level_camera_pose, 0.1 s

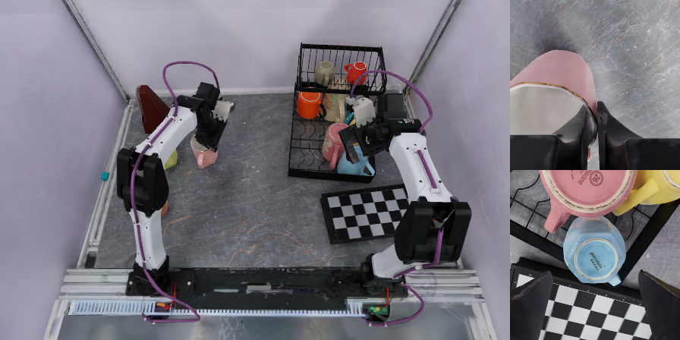R 282 797 512, -18 84 51, 90 -6 43, 87. L -178 856 574, 14 95 27, 89 0 -45, 7. Camera 965, -4 87 49, 100 5 0
R570699378482584551590494543087 L456714393514595527589500455007

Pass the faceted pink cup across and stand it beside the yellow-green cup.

R571710380481589541590499544087 L456719393513596526589500455000
